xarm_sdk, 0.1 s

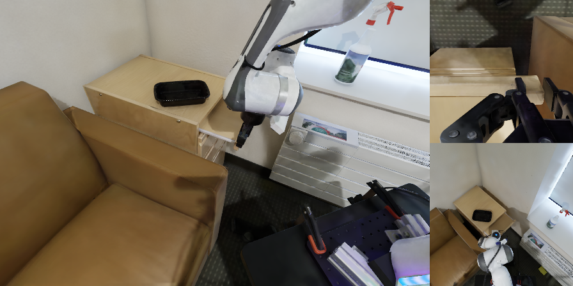R 517 136 -18, 8 10 -99, -72 69 1, 28. Camera 59 438 504, 65 -28 -71, -34 -94 6
arm.set_servo_cartesian([517.3, 136.1, -18.3, 179.5, 7.5, -133.8])
arm.set_gripper_position(266)

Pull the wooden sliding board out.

arm.set_servo_cartesian([465.3, 82.2, -21.2, 179.7, 5.9, -133.7])
arm.set_gripper_position(0)
